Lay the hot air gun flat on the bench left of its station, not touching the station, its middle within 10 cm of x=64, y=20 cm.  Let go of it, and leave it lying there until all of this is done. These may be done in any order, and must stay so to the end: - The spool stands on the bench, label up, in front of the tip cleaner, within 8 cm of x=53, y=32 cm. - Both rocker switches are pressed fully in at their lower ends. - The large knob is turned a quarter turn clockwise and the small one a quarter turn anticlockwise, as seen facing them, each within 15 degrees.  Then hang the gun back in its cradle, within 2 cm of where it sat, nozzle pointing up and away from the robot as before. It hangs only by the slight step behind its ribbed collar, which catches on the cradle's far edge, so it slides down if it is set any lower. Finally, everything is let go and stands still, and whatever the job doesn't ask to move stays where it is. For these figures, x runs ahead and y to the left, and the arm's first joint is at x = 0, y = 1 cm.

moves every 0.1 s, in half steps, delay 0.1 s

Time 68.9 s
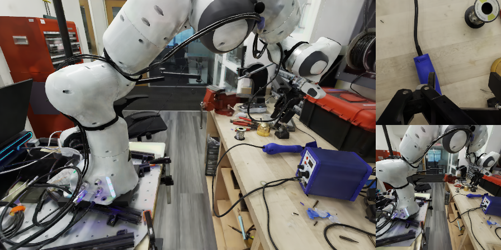C526 R598586431475596516516487598071e513486366

R531534455484466487500
R523530464489476492500
R520530467491480492500
R522528470491482492500
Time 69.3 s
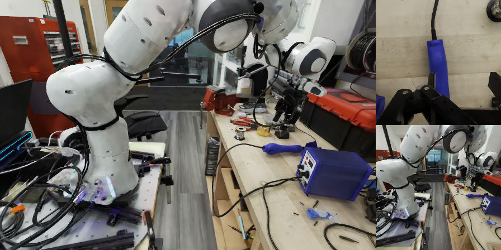C526 R601587427480598507501493600071e513487368

R522530470490480490500e504506511
R522530470490480490500
R520530471490480490500
R515526472491484492500
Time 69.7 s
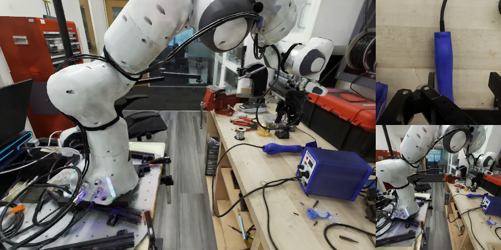C526 R604588425485599503493496600071e513487369

R509526475493488497500
R504524476494492499500
R502526478496492499500
R502524478496494499500
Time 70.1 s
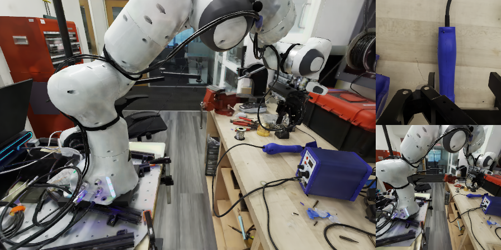C526 R605589425487599500489498599071e513486369

R502524480496494499500
R499524484
R498520491
R498514498
